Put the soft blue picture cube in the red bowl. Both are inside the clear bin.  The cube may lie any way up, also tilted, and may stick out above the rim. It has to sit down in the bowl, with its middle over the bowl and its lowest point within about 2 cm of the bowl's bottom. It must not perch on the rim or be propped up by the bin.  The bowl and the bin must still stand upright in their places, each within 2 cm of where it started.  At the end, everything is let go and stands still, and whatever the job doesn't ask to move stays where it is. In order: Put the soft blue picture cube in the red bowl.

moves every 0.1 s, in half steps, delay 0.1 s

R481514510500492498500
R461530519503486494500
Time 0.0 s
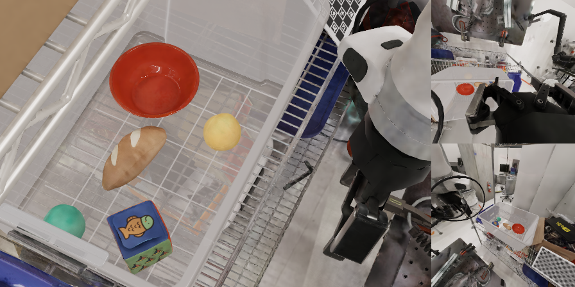C562 R535672318477596486472480406088e661594286

R440544531505478493500
R420552541505474491500
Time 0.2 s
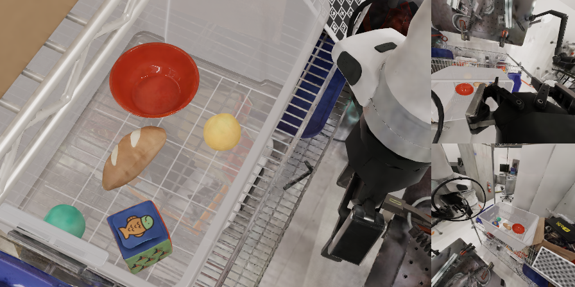C562 R534674319478596486474480405088e659593287

R412556548505472491500
R407556551505470491500
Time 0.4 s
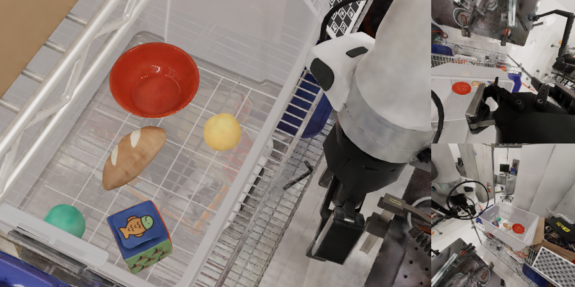C562 R529678321480597486479482404088e653591289

R407556553507470489500
R407556553507470489500
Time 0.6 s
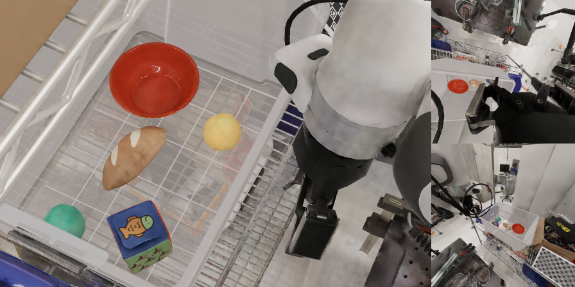C562 R524682323484598485485483403088e644590293

R407556553509468491500
R407556553509468491500
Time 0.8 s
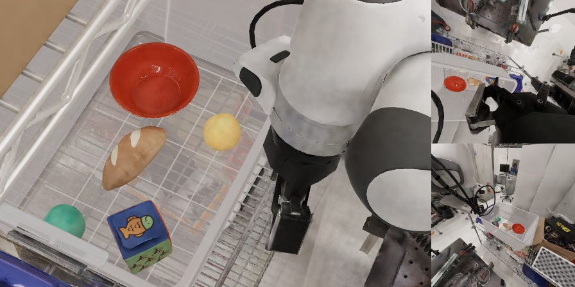C562 R519686326487598486492484402088e635589296

R407556551509468491500
R409558551509470493500
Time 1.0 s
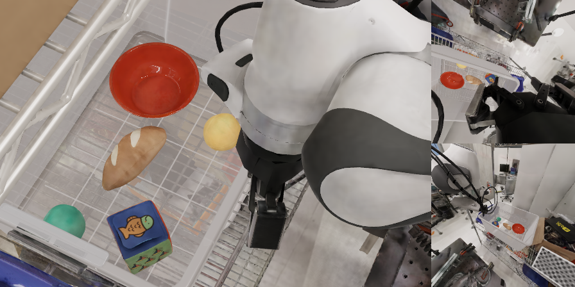C562 R513690329490599486498486401088e627590298

R409560551509470493500
R411562552509470493500
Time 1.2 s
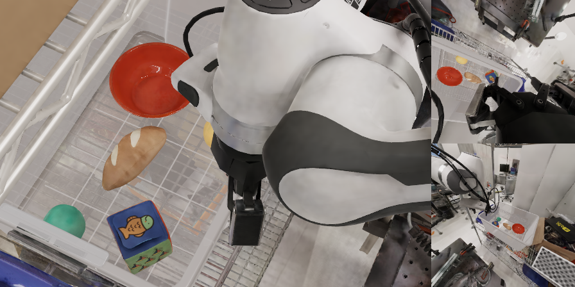C562 R506696332493599488507488401088e617592301

R413564550511470493500
R413566550511470495500
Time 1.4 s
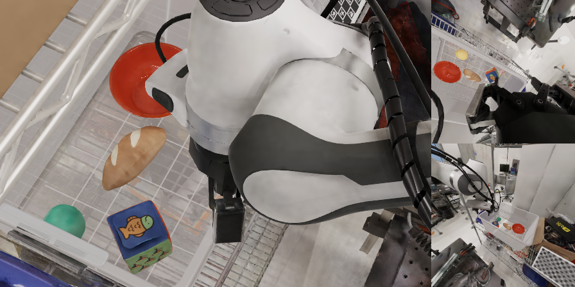C562 R503699335495599489511489401088e612593303

R414566548511472495500
R416570546511472495500
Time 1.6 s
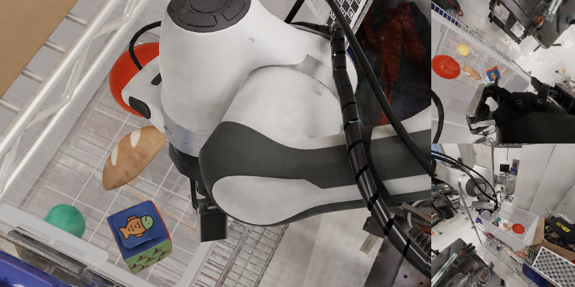C562 R498704337497600491518491402088e605596305

R418572546511472495500
R420574545511472495500
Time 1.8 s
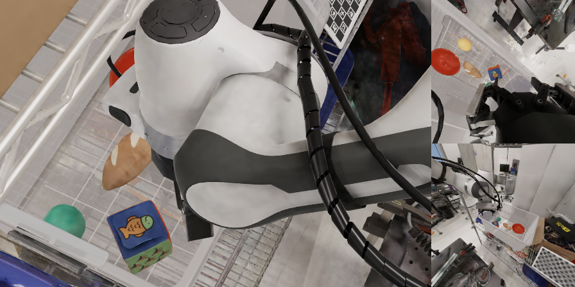C562 R493710340499600492524493403088e599599307

R422578543508474497500
R424580541508476497500
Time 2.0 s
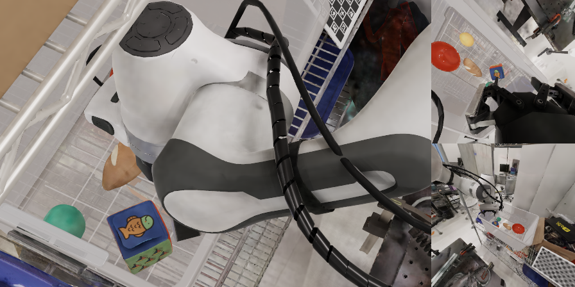C562 R488717343501600495531495405088e591604309

R427582539508476497500
R433584538508478499500
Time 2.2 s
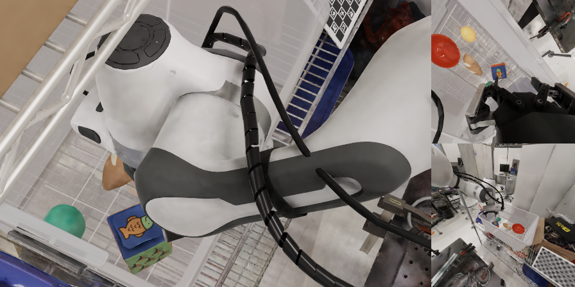C562 R485721344502600496534495406088e587607310

R440582533508480499500
R448574528508482499500
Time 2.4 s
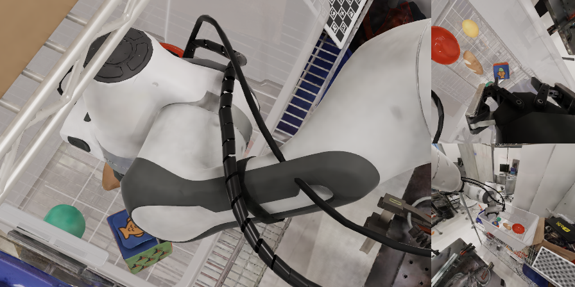C562 R481727346503600497538496408088e582612312

R455562525506484501500
R461540519506488501500
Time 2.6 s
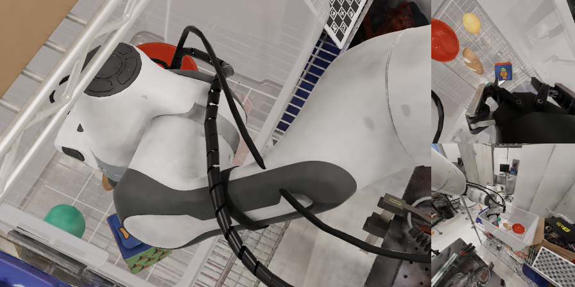C562 R479733347504600499541497409088e579616313

R468530516504490500500
R472526515504492502500
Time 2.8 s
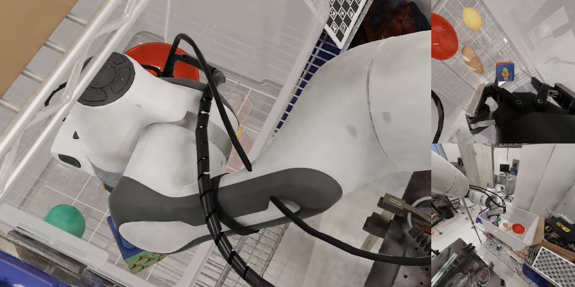C562 R477738348505600500543498410088e576619314

R476524513504492502500
R478524513504492502500
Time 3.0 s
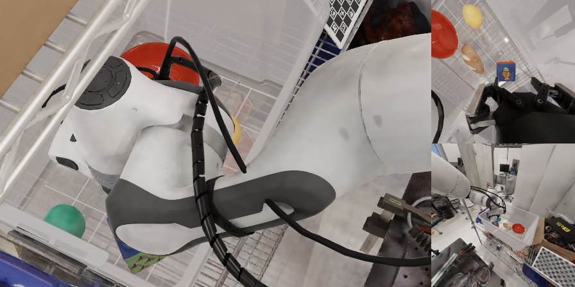C562 R477739349504600500544498410088e575620314

R480524512504492500500
R480522512504492500500
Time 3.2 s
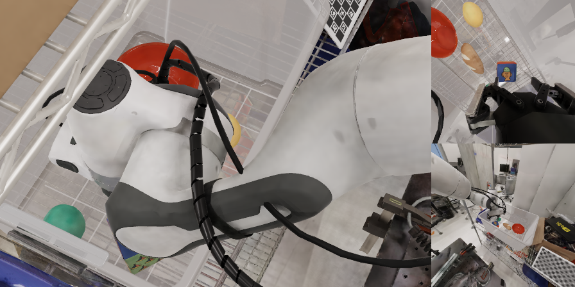C562 R476741349504600500544498410088e575621314

R480522512504494502500
R478520511504494502500
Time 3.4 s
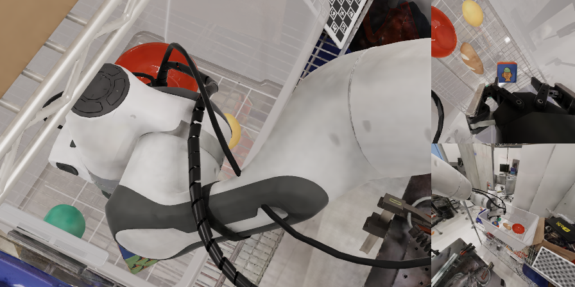C562 R476742349505600500545498411088e574622314

R480516512504494502500
R483510510502494502500
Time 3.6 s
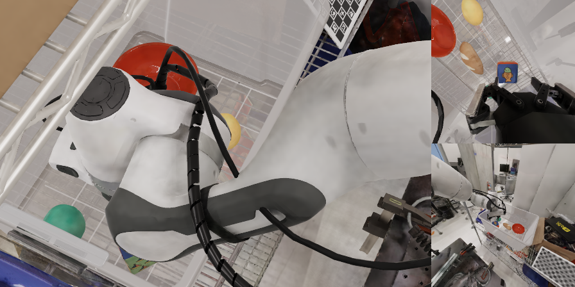C562 R476744349504600500545498411088e573622314

R483504510502494502500
R485502510502494502500
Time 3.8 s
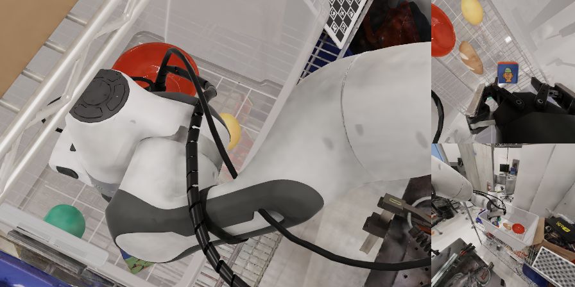C562 R476744349504600501546498411088e573623314

R485500510
R485500508
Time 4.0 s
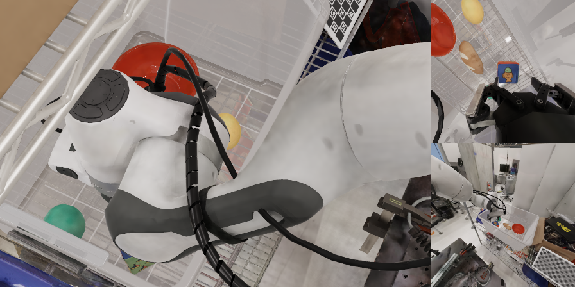C562 R475744349504600501546499411088e573623314

R487502508
R491502507
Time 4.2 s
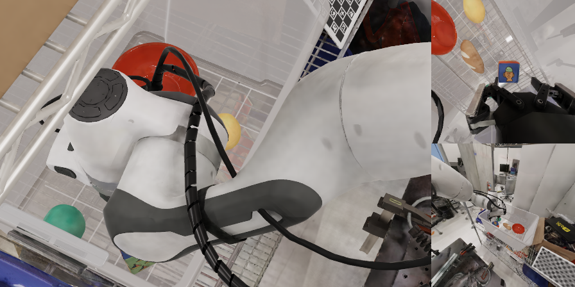C562 R475744350504600501547499412088e573623315

R496502503
hold
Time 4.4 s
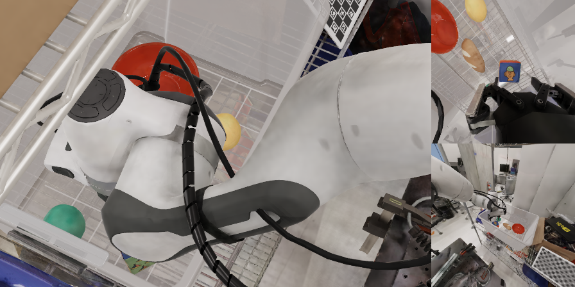C562 R474744350504600502548500412088e572624315

hold
hold
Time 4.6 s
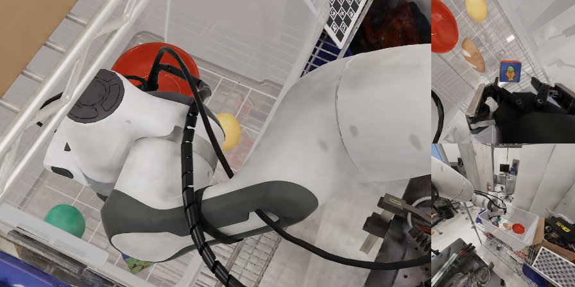C562 R473745350504600502548500412088e572624315

hold
hold
hold
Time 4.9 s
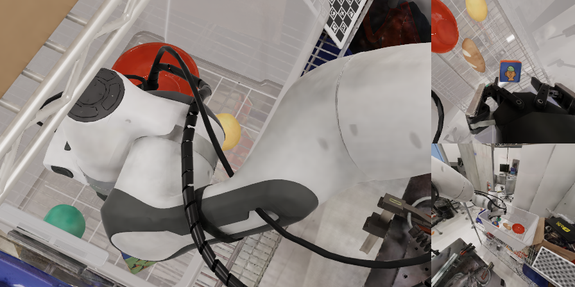C562 R473745350503600502548500412088e572624315

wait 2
R500520502500502500500
R498542504500504500500
R497566506
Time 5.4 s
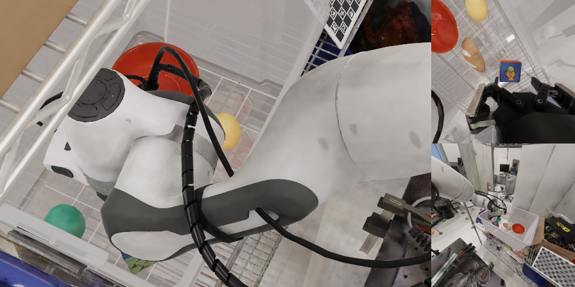C562 R473745350503600501548500412088e572625315

R495584507500506498500
R493586505500506500500
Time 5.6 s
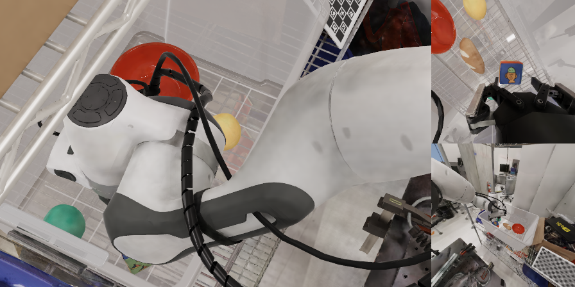C562 R474750351504600501548499412088e571627316

R491582505500506500500
R492576503
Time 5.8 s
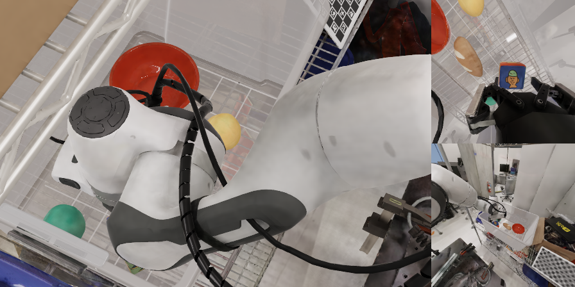C562 R474756351504600501547499412088e569630316

R492570503
R492556501
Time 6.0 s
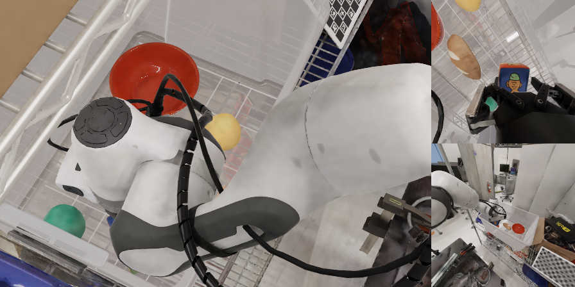C562 R474762351504600501547499412088e567633317

R492544501
R492526501502506500460
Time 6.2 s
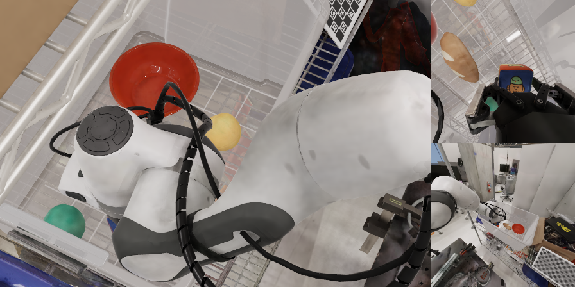C562 R474766351504600501547499412088e566636317

R492512501502506500460
R492504501502506500460
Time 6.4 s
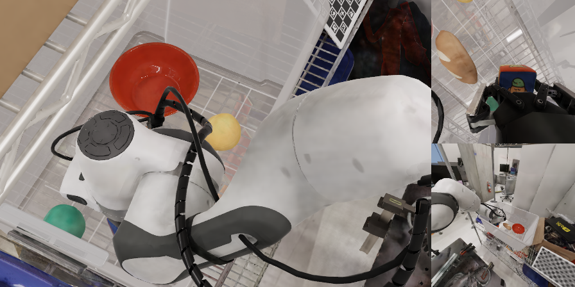C562 R474768351504600501548499412080e565637318

R494502501500506500460
R496504500500506500460
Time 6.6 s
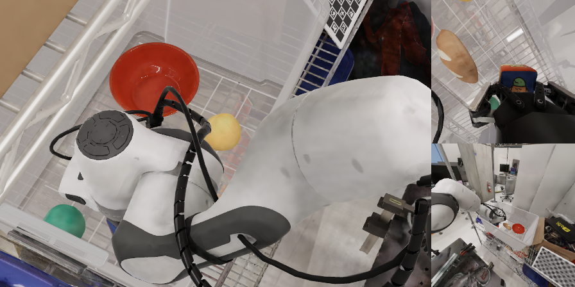C562 R473768352504600501547500412071e565637318

R498506500500506500460
R498504498500504500460
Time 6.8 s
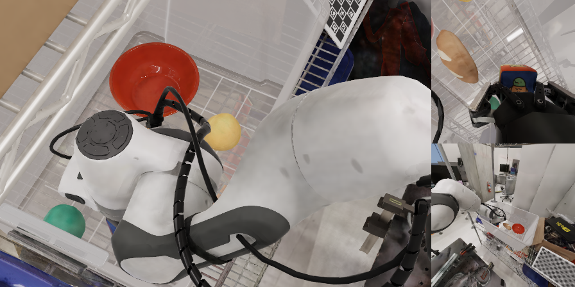C562 R473768352504600501546500411071e565638318

R500504498
hold
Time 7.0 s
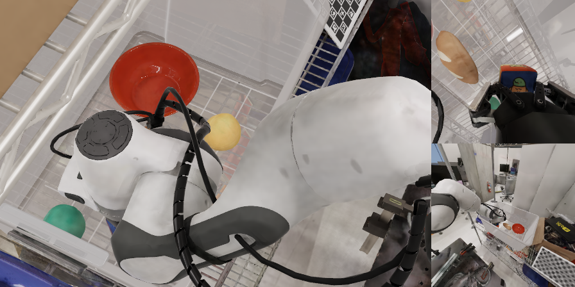C562 R473768352504600501545500411071e565638318

hold
hold
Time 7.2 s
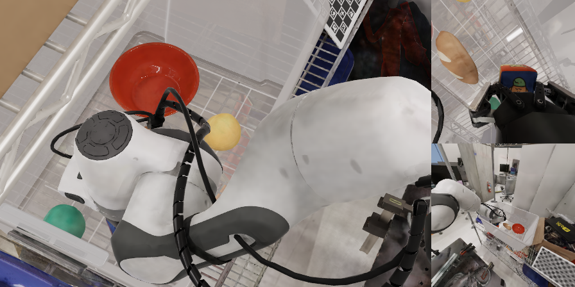C562 R473768352504600501545500411071e565638318

R500476498
R500450498
R502410502
R507372507500502500490
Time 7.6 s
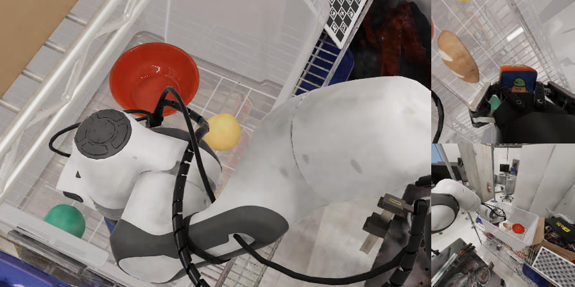C562 R471766352502600502545501411071e565637318

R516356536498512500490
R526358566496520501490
